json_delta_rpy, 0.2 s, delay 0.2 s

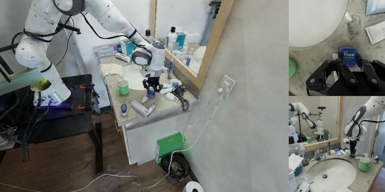R 614 -151 22, -5 5 -100, 79 -61 -7, 42. Camera 378 -809 658, 20 70 -69, 96 -26 1

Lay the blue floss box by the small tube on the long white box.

{"arm": {"position": {"x": -11.7, "y": -9.9, "z": 9.0}, "rotation": {"roll": 0.2, "pitch": -0.8, "yaw": 7.5}, "grip": 0.02}}
